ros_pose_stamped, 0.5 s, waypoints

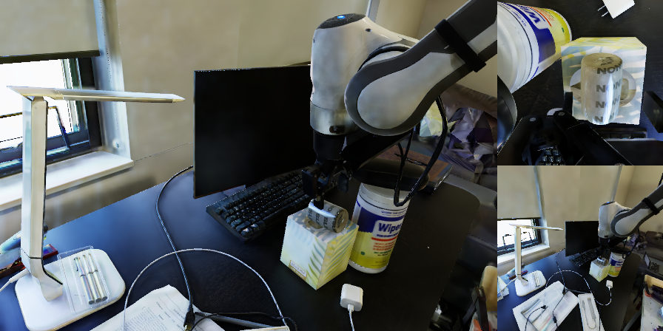R 445 -60 205, -7 -21 -97, 24 94 -22, 70. Camera 241 536 572, 51 -73 -46, -79 -61 8
pose: {position: {x: 0.4449, y: -0.0598, z: 0.2051}, orientation: {x: -0.126, y: -0.986, z: 0.110, w: 0.021}}
gripper: {position: 0.0701}

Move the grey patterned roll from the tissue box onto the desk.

pose: {position: {x: 0.4479, y: -0.0732, z: 0.1508}, orientation: {x: -0.126, y: -0.985, z: 0.116, w: 0.015}}
gripper: {position: 0.0704}
